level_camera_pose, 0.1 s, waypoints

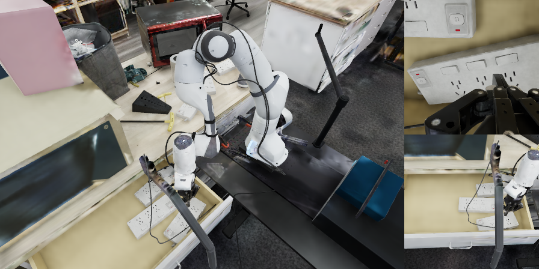R -65 1016 465, 1 96 -28, 77 17 61, 0. Camera 921, 0 76 65, 100 0 0
R484754366501596472577517561000

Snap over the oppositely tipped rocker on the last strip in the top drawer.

R483757367500596472577517561000
